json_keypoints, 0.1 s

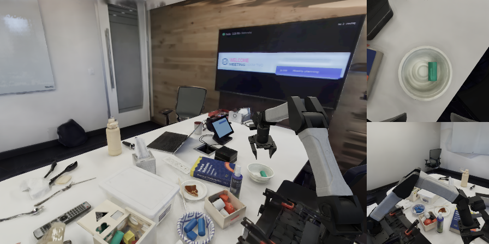R 314 -385 179, 5 -41 -91, -81 -56 21, 69. Camera 92 542 669, 62 -71 -34, -75 -66 3
{"arm": {"points": [308.0, -335.4, 288.6, 350.0, -360.0, 170.2, 278.3, -409.4, 188.6]}}

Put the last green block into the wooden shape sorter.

{"arm": {"points": [296.6, -342.2, 295.1, 339.5, -368.2, 177.4, 267.0, -416.6, 195.3]}}
